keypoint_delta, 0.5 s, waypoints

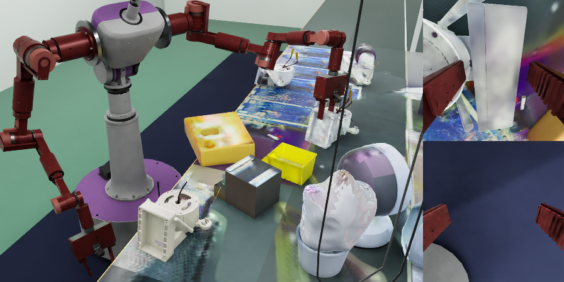R -432 1231 1162, 21 95 -24, -74 -1 -67, 92. L 452 725 1477, -8 98 -17, -71 -18 -68, 64. Base. Camera 849, 0 50 87, 100 0 0

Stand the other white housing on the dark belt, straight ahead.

R500500500 L505424518500501501500501501 B500500500
